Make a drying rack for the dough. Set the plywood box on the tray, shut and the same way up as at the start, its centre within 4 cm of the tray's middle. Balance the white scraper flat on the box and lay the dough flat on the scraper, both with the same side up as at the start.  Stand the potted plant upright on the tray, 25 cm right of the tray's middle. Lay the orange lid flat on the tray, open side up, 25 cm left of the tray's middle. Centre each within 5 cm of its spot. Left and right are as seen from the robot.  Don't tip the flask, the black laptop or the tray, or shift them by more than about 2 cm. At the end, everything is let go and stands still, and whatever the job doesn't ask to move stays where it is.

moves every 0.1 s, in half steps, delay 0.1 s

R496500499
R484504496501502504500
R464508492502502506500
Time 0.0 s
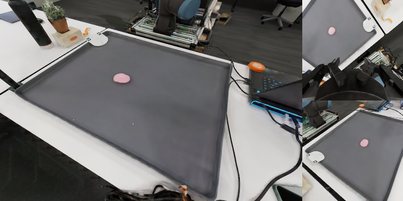C554 R482514422498600500462500592085

R440516486501504512500
R415522479502506516500
R389530476504510522500
R367538472505512526500
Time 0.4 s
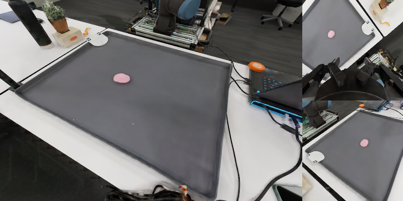C554 R476515420494600500463498593085

R346544469504514530500
R329552468506516534500
R315558470507518538500
R303564473505522540500
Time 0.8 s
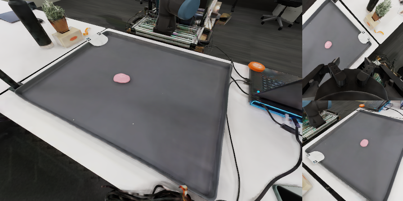C554 R461519416484599502468493594085

R296568477506524544500
R293574482505526546500
R293578491506528548500
R298582498506530548500
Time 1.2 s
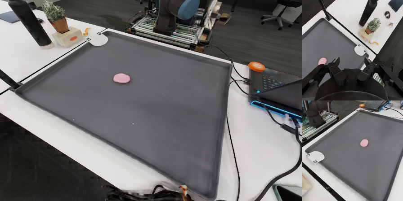C554 R434527412464593507479485597085

R305584508504532551500
R316586518504534551500
R327588527502534551500
R342588537502536551500
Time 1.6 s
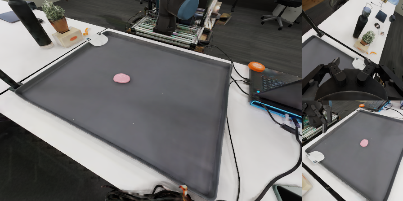C554 R413535412449585513493481598085

R359588545500536552500
R378588554500536550500
R395586561500536550500
R413584567499536548500
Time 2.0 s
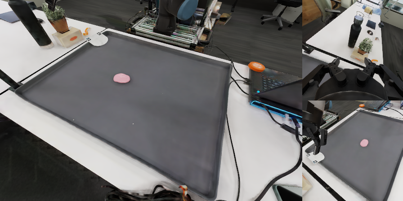C554 R394544415434572521512482598085

R431582572499536546500
R448580573498536544500
R463576575497534540500
R478572575496532538500
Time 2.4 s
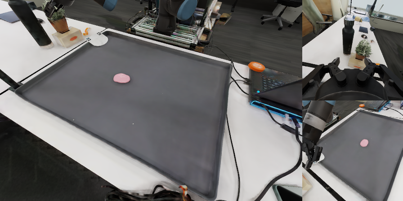C554 R382555423424556533531487594085

R489566572497528534500
R497560568496526530500
R503552562497522526500
R507544554498520521500
